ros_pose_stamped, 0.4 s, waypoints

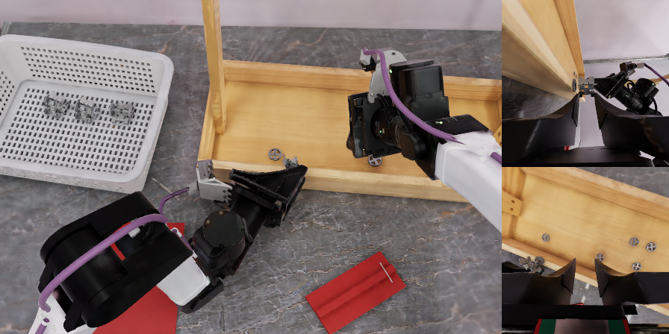R 440 -176 91, 62 27 -74, 30 -95 -9, 39. L 371 -63 78, 90 -44 -3, 2 -3 100, 31. Camera -23 -3 841, 47 2 -88, 3 -100 0
right_pose: {position: {x: 0.4397, y: -0.1756, z: 0.0912}, orientation: {x: -0.923, y: -0.129, z: -0.350, w: 0.095}}
right_gripper: {position: 0.0393}
left_pose: {position: {x: 0.3710, y: -0.0628, z: 0.0778}, orientation: {x: 0.614, y: 0.373, z: 0.373, w: 0.588}}
left_gripper: {position: 0.0311}

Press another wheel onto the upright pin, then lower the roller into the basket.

right_pose: {position: {x: 0.4494, y: -0.2104, z: 0.0372}, orientation: {x: -0.977, y: -0.055, z: -0.204, w: 0.008}}
right_gripper: {position: 0.0404}
left_pose: {position: {x: 0.3699, y: -0.0645, z: 0.0770}, orientation: {x: 0.614, y: 0.373, z: 0.372, w: 0.588}}
left_gripper: {position: 0.0000}
